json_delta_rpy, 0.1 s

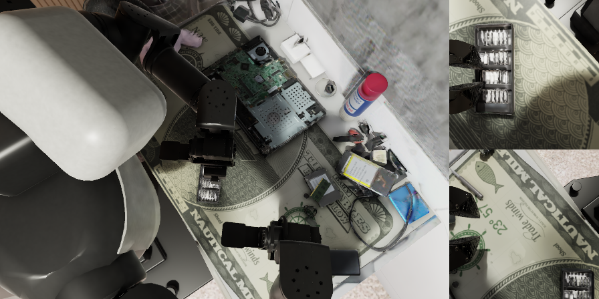R 256 -260 105, 0 0 -100, 62 78 0, 27. L 240 -23 27, 1 0 -100, 63 78 0, 19. Camera 148 -201 964, 15 23 -96, 84 -54 0

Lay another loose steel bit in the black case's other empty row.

{"left": {"grip": 0.15}}
